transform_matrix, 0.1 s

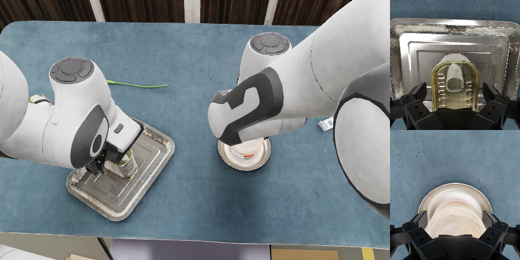R 437 -82 46, 0 -1 -100, -6 -100 1, 85. L 326 237 63, 0 0 -100, -92 40 0, 85. Camera 3 -3 811, 49 6 -87, 12 -99 0
right matrix: 0.998 -0.059 -0.001 0.437 -0.059 -0.998 -0.005 -0.082 0.000 0.005 -1.000 0.046; gripper: 0.085
left matrix: -0.400 -0.917 0.003 0.326 -0.917 0.400 0.003 0.237 -0.004 -0.001 -1.000 0.063; gripper: 0.085

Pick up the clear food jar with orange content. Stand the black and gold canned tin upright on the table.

right matrix: 0.998 -0.058 0.000 0.438 -0.058 -0.998 -0.006 -0.083 0.000 0.006 -1.000 0.047; gripper: 0.081
left matrix: -0.401 -0.916 0.002 0.326 -0.916 0.401 0.003 0.237 -0.003 -0.001 -1.000 0.063
